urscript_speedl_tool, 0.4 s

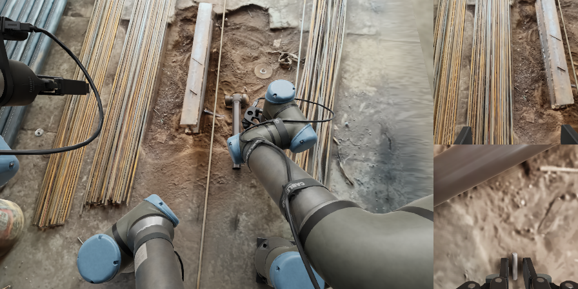R 166 838 249, 1 98 -19, 44 16 88, 18. L -337 428 266, 6 88 48, 100 -2 -10, 88. Camera 848, -2 96 29, 100 2 0

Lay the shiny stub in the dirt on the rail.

speedl(in_tool([0.001, 0.001, -0.002, 0.00, 0.00, 0.00]), a=5) # right
rq_move(207) # right
speedl(in_tool([0.000, 0.000, 0.000, 0.00, 0.00, 0.00]), a=5) # left
rq_move(0) # left
